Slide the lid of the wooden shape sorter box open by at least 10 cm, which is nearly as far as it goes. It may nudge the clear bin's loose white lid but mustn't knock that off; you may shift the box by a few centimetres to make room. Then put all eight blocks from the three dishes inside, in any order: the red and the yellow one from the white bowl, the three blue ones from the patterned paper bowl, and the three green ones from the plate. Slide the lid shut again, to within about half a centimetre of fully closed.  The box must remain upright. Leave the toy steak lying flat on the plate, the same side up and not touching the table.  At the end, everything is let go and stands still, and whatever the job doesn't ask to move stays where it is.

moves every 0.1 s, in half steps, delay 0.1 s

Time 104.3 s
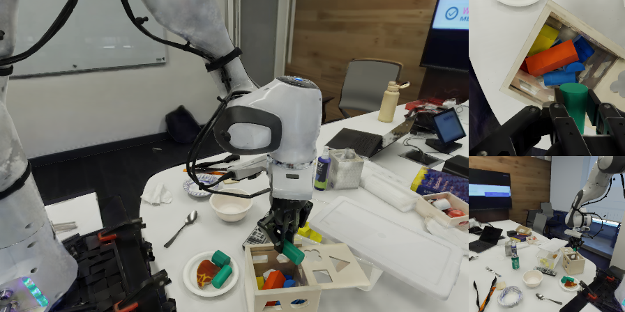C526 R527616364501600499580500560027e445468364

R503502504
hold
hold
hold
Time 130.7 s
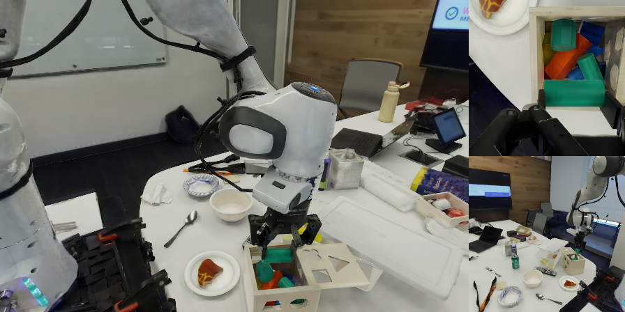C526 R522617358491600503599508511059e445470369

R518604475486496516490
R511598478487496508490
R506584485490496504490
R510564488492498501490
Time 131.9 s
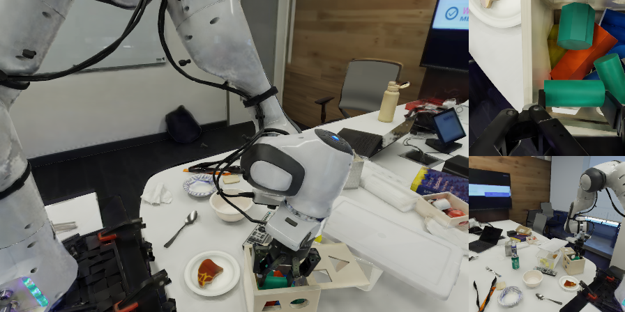C526 R521635355478598500597522512059e458483375

R510520488493498497500
R509520491493498497500
R509516493
R506510497
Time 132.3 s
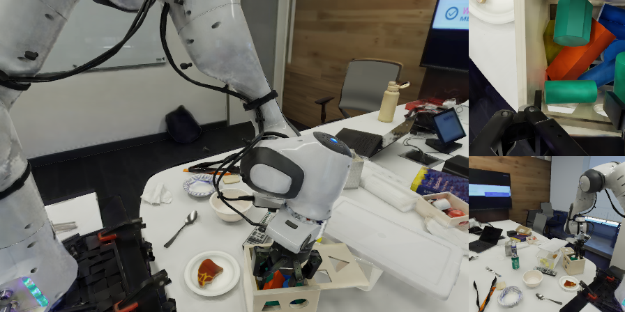C526 R522637354479598498597521512066e459485375

R504502501
R502496502
R501494504
R498494502
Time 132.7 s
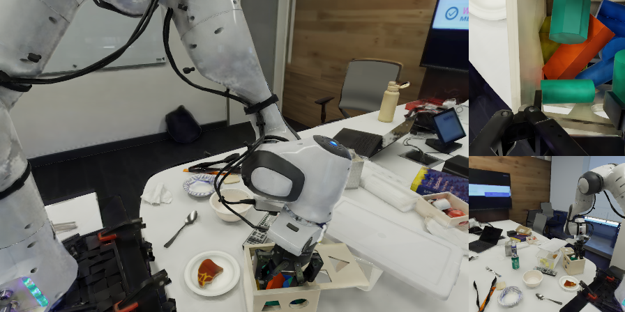C526 R523638353480598497597521513066e460486376

R496494503
R496496501
R496496501
R496496501
R496496499
R496496499
R494482499
R490470500
R490444502502498502500
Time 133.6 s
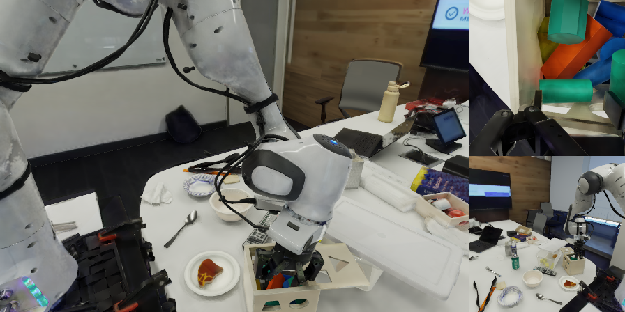C526 R524637353480598497597520513066e459486376

R488420502502492502500
R490414504506468501460
R491416506508446501460
R496430511510428500460
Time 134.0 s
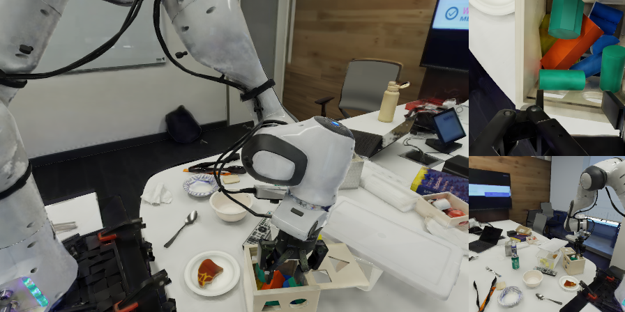C526 R525629354483598496596518520057e455481375

R500444512510420498460
R510462515510416496460
R521476519509414494469
R529488520509412494479
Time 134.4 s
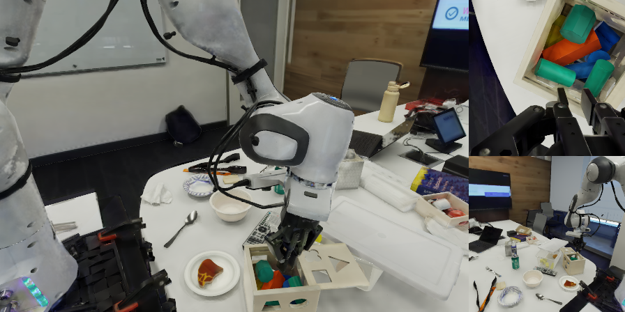C526 R527621356486599495582514556016e451475371

R535498519509410493490
R541502516509410493500
R545502515509412493500
R549502516509412493500
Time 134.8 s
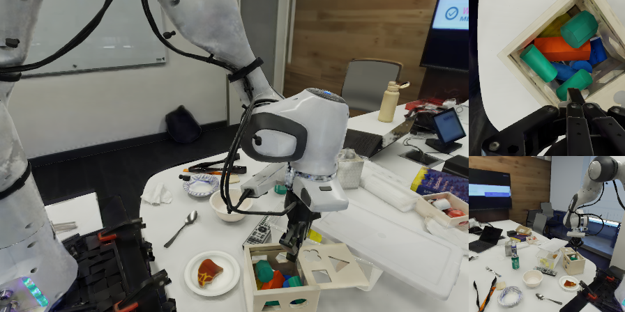C526 R531621360492600495550508586000e451474369

R551502516509412493500
R556504519509414493500
R560506521507418493500
R555508518505438495500
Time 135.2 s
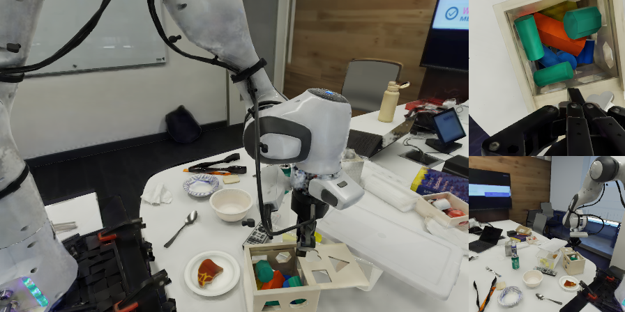C526 R537621364498600499510501599000e454475366

R549510513501460496500
R537514504500476498500
R526516498498486498500
R519516495496490501500
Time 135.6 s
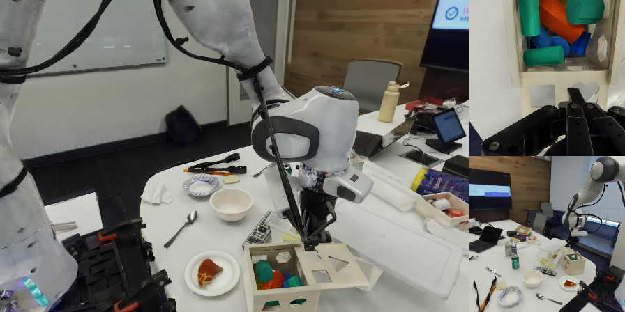C526 R542620367500600501491499600000e456476364

R517514493496494501500
R517512493496494501500
R515512494498494500500
R511512494
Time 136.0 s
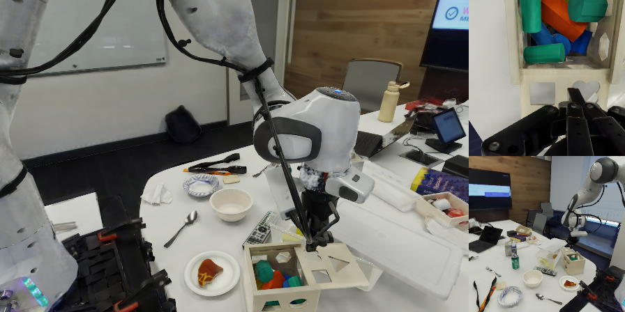C526 R543621367500600501489499599000e457477364

R507508495
R506504497
hold
hold
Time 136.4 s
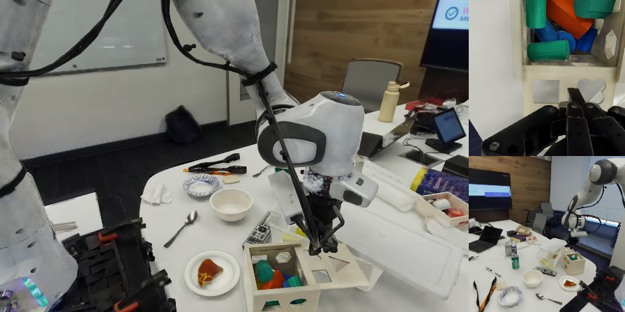C526 R544622366500600500487500599000e458478364

R498498502
R496498501
R496498501
R496498501
R496498501
R496498501
R496498499
R496498501
R498508500
R500520500
R504538501
R509554503500502500500
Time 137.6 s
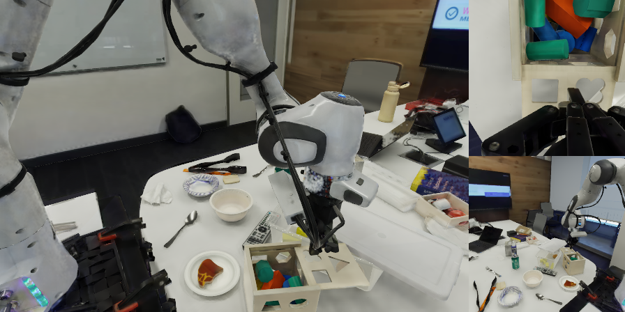C526 R544623366500600500487500599000e459479364

R514554502
R519550503
R519540505
R519532505
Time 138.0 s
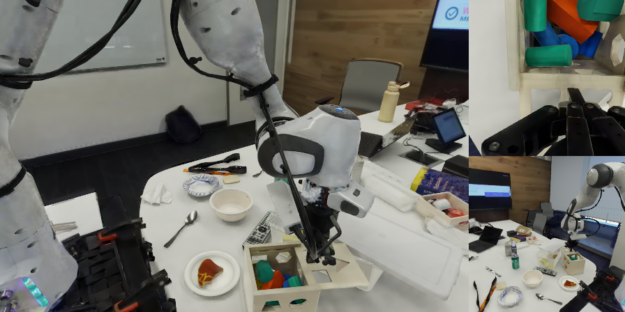C526 R543629366499600499487501599000e462482365

R517526505
R515524506
R515524504
R513524504
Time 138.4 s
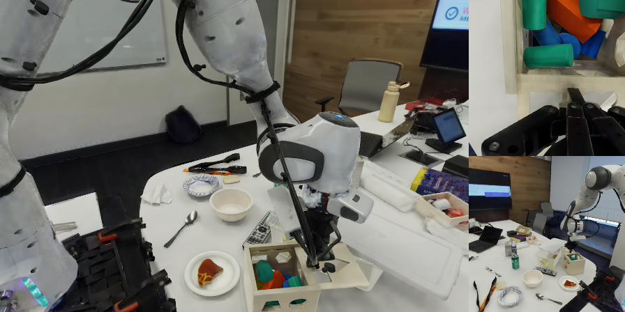C526 R544632366499600499487501599000e463484365

R513520504
R511520504
R498518502
R486518500
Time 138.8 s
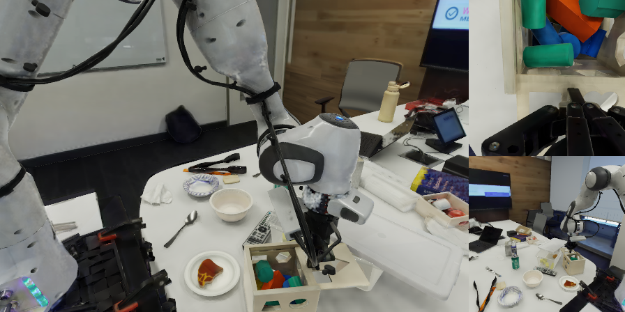C526 R544633366499600499487500599000e464484365

R463516498
R440514493
R418514491
R399514490
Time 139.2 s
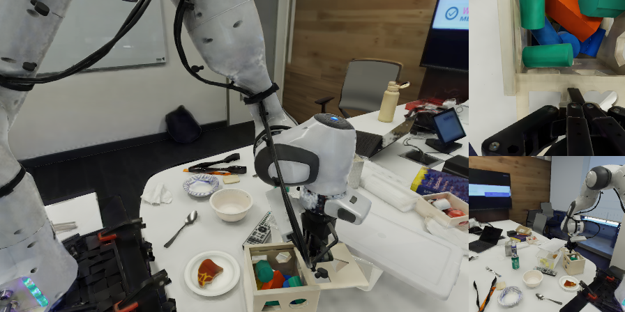C526 R543633366501600500487500599000e463483365

R389514487
R384512486
R382512486
R380512487
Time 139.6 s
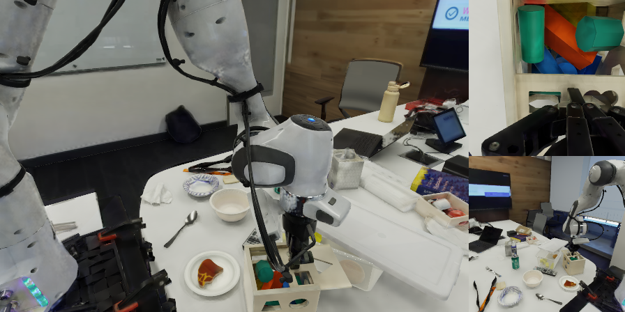C526 R533633365502600501487500599000e459479363

R389512487
R395512488
R405512489
R413512489
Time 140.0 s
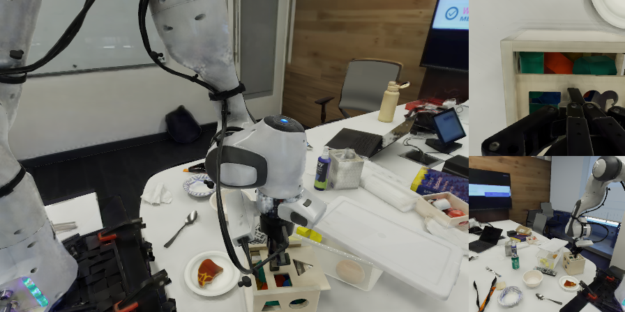C526 R523633364502600501487500599000e456475362

R424512492
R432512493
R446512494
R457512495
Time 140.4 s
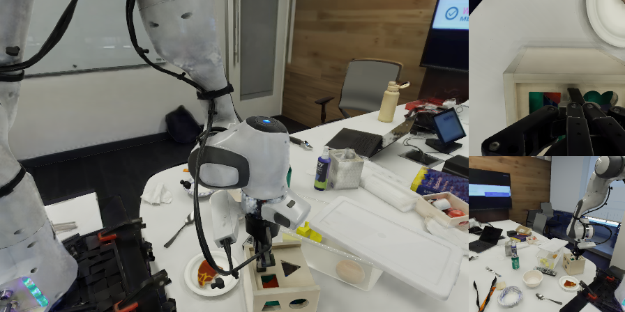C526 R515633363502600500487500599000e453473361

R469500495
R477486496
R493468497
R510450500
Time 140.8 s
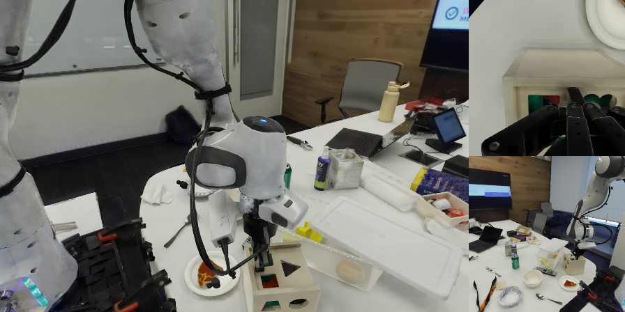C526 R514632363502600500487500599000e453472361

R519442503
R521442507
R511458506
R501472504
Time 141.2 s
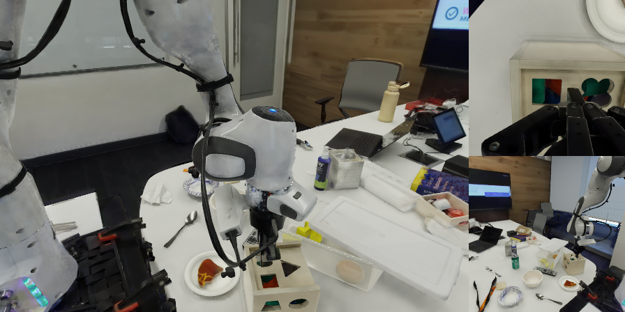C526 R518627363501600500486500599000e450470361

R494482503
R492486503
R492488503
R494488503
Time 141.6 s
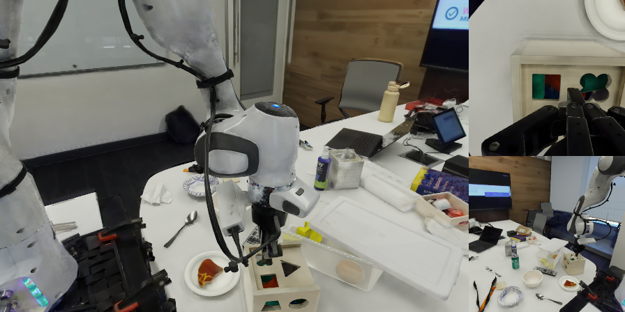C526 R518626363501600500487500599000e449470360

R496490503
R498492500
R498496498
hold
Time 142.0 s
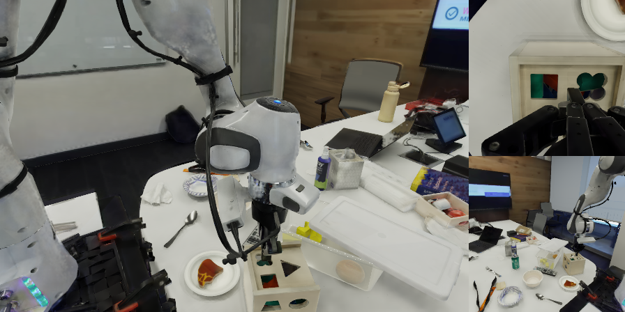C526 R518624364500600500488500599000e448469360

R498502498
R496502499
R496502499
R496502499
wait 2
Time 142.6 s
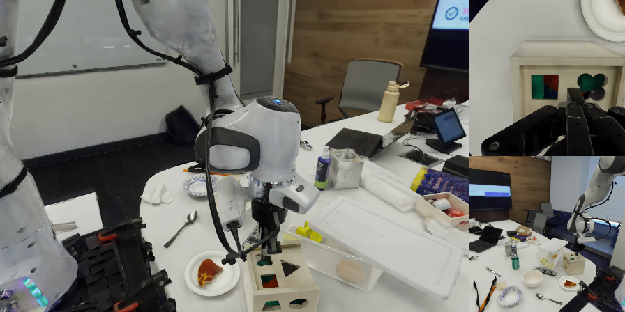C526 R517624363500600500488500599000e448469360

hold
hold
hold
R502490502500500498540
R502478502500500498540
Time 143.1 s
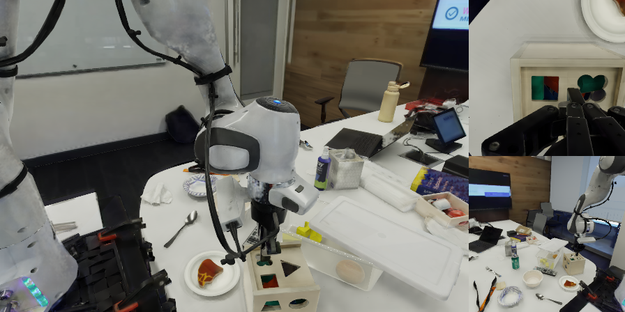C526 R517624363499600500488500599002e447468360

R498452500500500498540
R494428499500502500540
R477400498502502502540
R463380498502502502540
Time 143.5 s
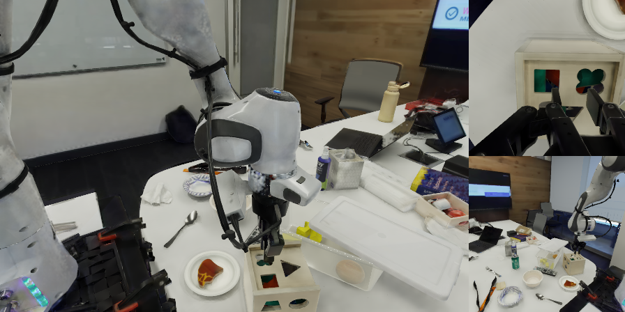C526 R518619363500600499487501599038e443466358

R451376498504502501540
R445380499504502501537
R447398498506502501527
R453414499504502499517
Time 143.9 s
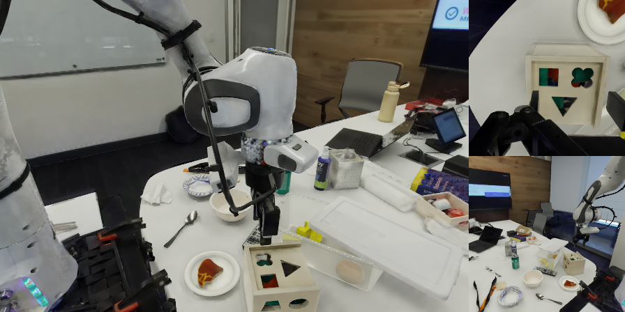C526 R513602362500600498487502599076e429458348

R465438499504502499507
R474456500
R486474498
R493486497
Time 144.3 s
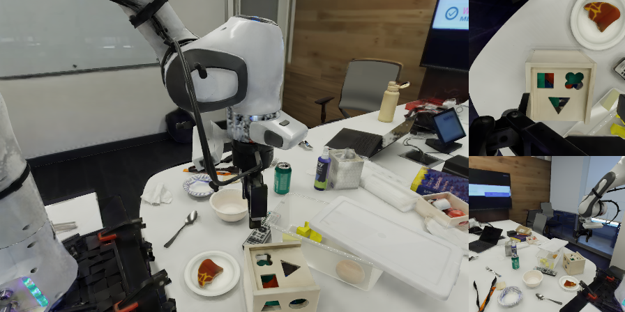C526 R508593362500600500487500599088e418455339

R499492496
R503496495
R503496495
R505496495
R505496495
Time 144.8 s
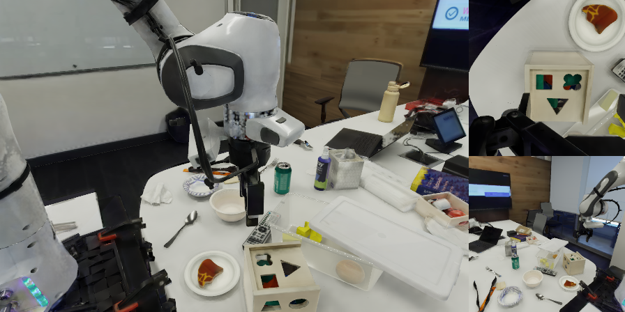C526 R507592362500600500488500599088e416455338

R505496495
R505496495
R506496497
R506496497
R504498499
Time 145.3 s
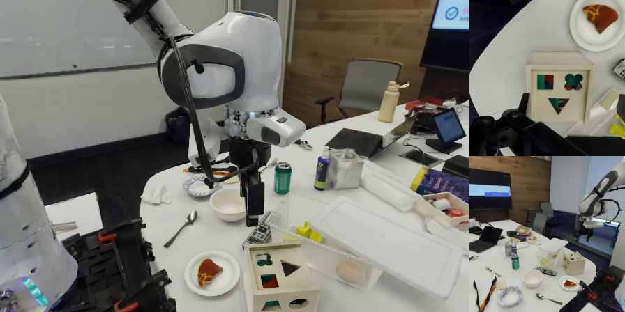C526 R507592362500600500488500599088e416455338

hold
hold
hold
hold
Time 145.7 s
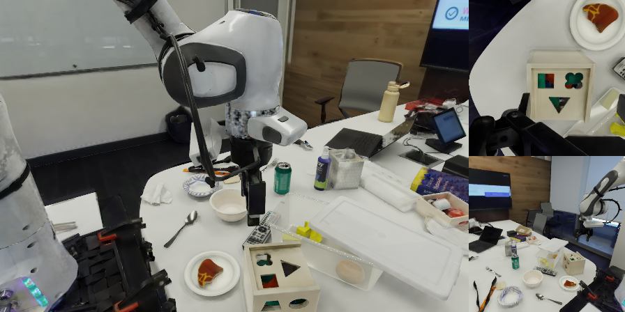C526 R507592362500600500488500599088e416455338

hold
hold
hold
hold
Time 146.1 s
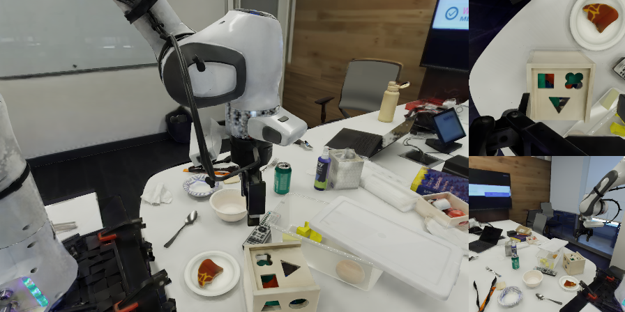C526 R507592362500600500488500599088e416455338

hold
hold
hold
hold
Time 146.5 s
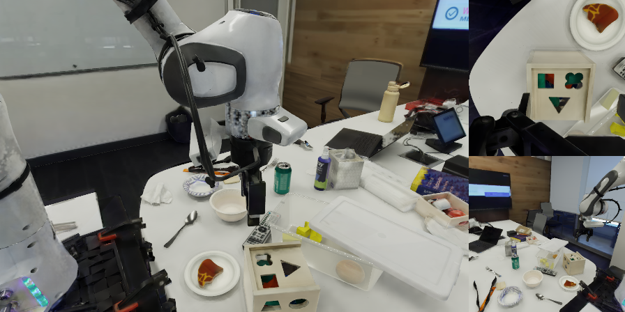C526 R507592362500600500488500599088e416455338

hold
hold
hold
hold
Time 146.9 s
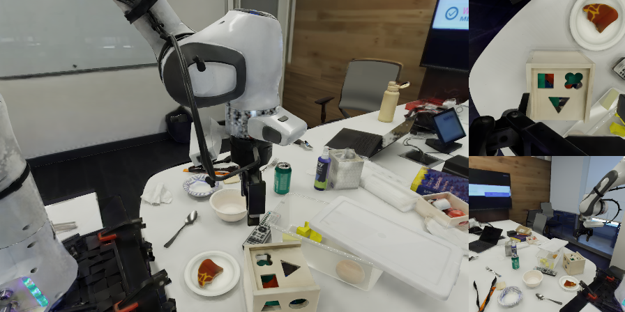C526 R507592362500600500488500599088e416455338

done
